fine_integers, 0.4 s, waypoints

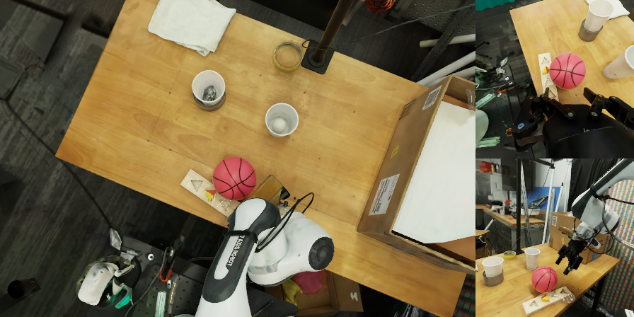R 435 -16 109, 17 51 -84, 93 -37 -3, 82. Camera 368 -11 1361, 12 5 -99, 39 -92 0
43466,-1638,10864,-22618,-15183,-6364,8182

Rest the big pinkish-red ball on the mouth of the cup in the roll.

44542,-1648,9586,-22356,-15405,-6825,8240
